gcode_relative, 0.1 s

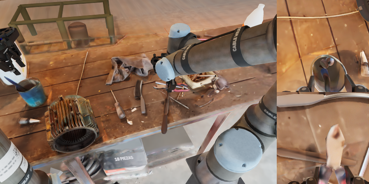R 416 -338 71, 0 0 -100, 96 -28 0, 44. L 602 310 206, -5 -21 -98, -97 26 0, 52. Camera -127 -3 715, 64 -21 -74, -30 -95 0

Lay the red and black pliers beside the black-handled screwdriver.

T1 G91 G1 X6.8 Y12.4 Z1.8 A0.0 B0.2 C-4.5 S3.6
T2 G91 G1 X0.0 Y0.0 Z0.0 A0.0 B0.0 C0.0 S52.3
